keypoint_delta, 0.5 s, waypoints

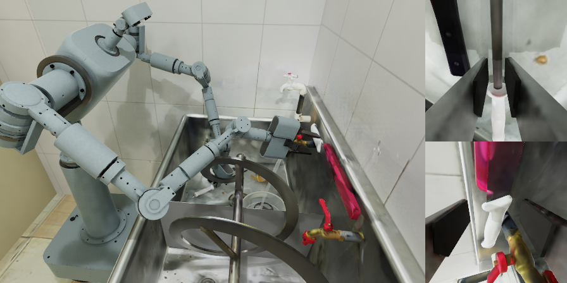R 359 524 751, 95 27 14, -26 96 -8, 63. L 25 991 1029, -15 98 15, 55 20 -81, 19. Camera 1018, 0 56 83, 100 0 0

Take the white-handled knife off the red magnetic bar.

R534520509498504500501496501 L499500501504502495496499506
